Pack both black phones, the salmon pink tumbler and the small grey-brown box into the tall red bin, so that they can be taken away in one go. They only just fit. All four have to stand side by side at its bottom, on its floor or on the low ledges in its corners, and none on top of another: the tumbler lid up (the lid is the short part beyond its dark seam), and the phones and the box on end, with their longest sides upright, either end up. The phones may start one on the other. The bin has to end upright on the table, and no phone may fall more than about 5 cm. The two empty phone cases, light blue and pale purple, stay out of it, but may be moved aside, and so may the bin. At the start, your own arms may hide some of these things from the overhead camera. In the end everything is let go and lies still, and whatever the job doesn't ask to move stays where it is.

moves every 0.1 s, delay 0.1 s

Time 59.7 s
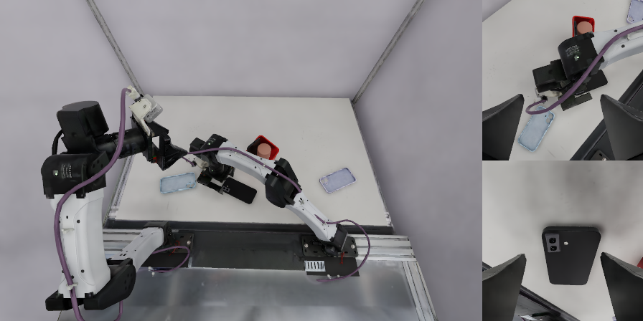C560 R483706339495600498543504590089 L458618334568537562567500426090

R507493506503501498500
R505493506503501498500 L499500502
R503494505 L499500502
R501495503
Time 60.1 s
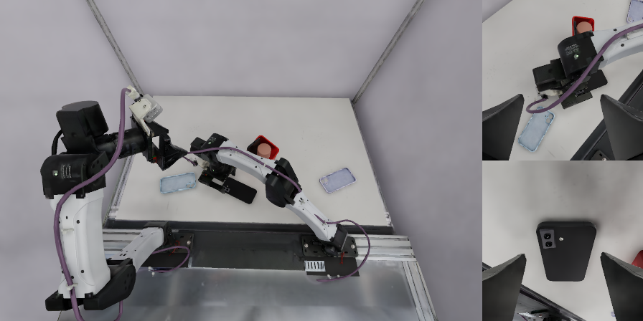C560 R485705340497600500544501590089 L458618334568537563567500426090

hold
R501501498
R500501498
R500501498
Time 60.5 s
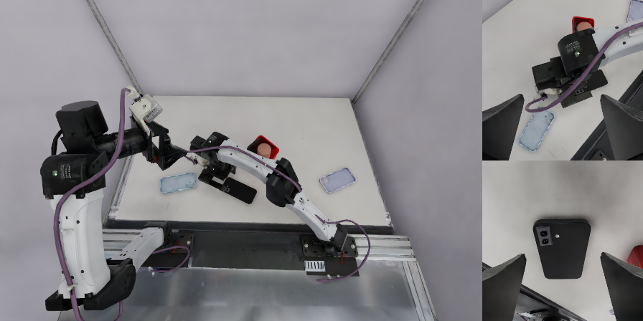C560 R485704341498600501544500590089 L458618334568537563567500426090

R500501498
R500501498
hold
hold
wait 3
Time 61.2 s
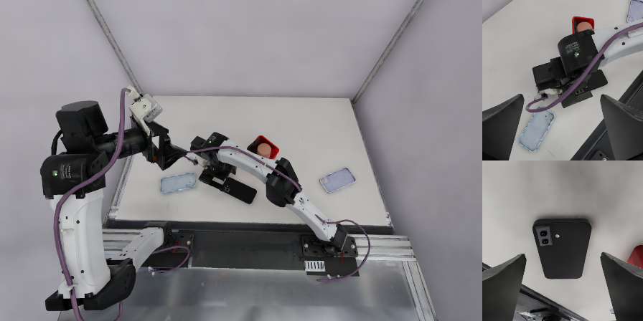C560 R486705340499600501544500590089 L458618334568537563567500426090

hold
R497506501500499501500
R495512501
R494516501
R493513501
R494514502
R494514501
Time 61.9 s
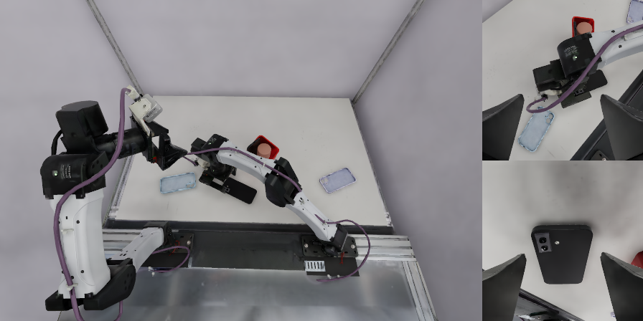C560 R485707341498600501544500590089 L458618334568537563568500426090

R495516500499499501500
R495516500
R494516500
R494517501
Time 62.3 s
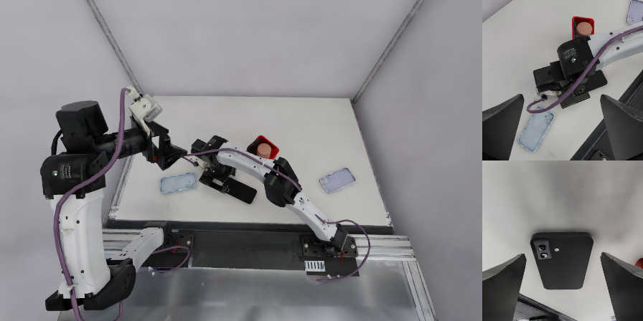C560 R485710341497600502544500590089 L458618334568537563568500426090

R496516500
R497515499
R498512498
R498510499
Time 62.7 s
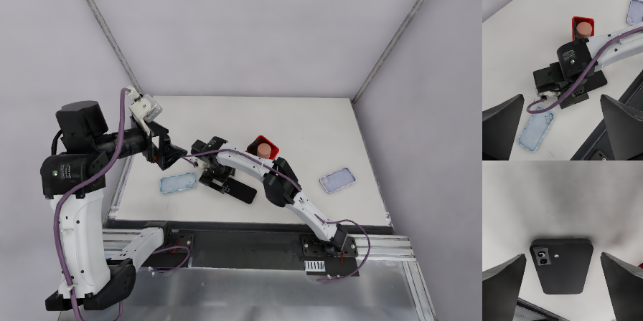C560 R484711341497600502544500590089 L458618334568537563568500426090

R498510499
R498510499
R498509498
R498506498
R498502499
